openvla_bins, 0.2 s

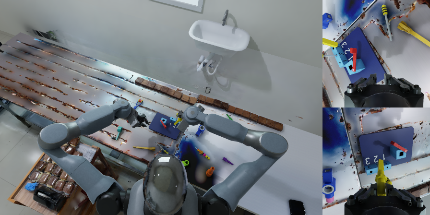R 128 67 1241, -9 9 99, -79 -61 -2, 18. L -92 114 1282, 39 36 85, -78 62 9, 18. Camera 1229, 2 -56 -83

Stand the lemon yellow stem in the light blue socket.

117 123 130 129 132 115 12 128 128 128 128 128 128 46
